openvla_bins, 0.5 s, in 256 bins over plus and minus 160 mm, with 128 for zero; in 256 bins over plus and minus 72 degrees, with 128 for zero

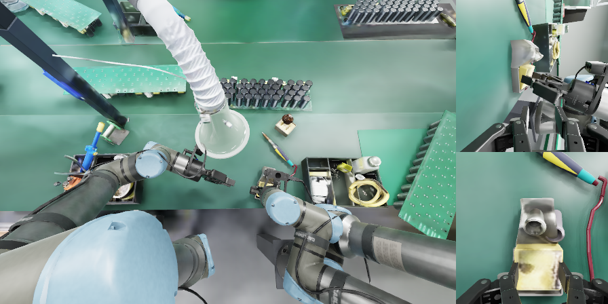R 157 159 762, 8 4 100, 97 23 -9, 56. L 8 117 695, 91 37 20, 29 -23 -93, 41. Camera 807, 0 -34 -94

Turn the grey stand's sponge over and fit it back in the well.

116 121 107 128 119 101 164 128 128 128 128 128 128 120
